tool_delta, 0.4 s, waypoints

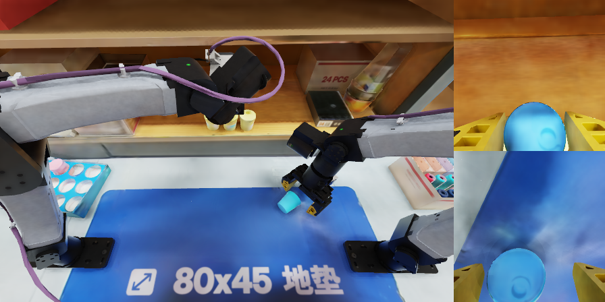R 204 523 224, -17 98 -13, 59 -1 -81, 71. L -14 314 421, 0 50 87, 100 -1 0, 46. Camera 555, -1 80 60, 100 1 0

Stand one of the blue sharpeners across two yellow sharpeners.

R499492505502500498501 L492495510500499499454
